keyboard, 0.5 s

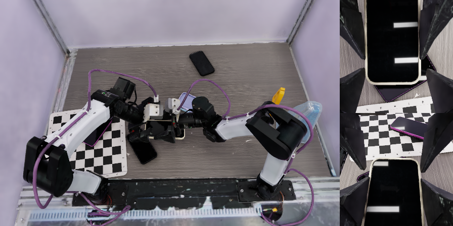R -81 828 416, -99 13 -1, -1 1 100, 75. L -112 825 412, 67 74 -2, -1 -1 -100, 89. Camera 948, -3 86 50, 100 4 0

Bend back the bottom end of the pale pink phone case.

R> s1 x15 L> a2 r1 x29
